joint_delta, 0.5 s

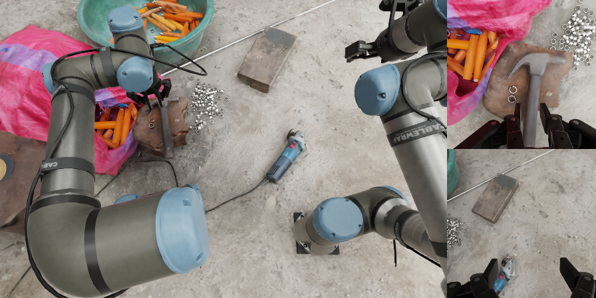R joints -73 -54 -111 -77 83 15, 376 -349 433, 50 1 -87, 0 -100 -1, 88. L joints -74 -69 -118 -85 91 -2, 354 254 253, 0 0 -100, 31 -95 0, 30. Camera -176 16 977, 45 1 -89, 2 -100 -1

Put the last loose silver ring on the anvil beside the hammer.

L333312576610491115505
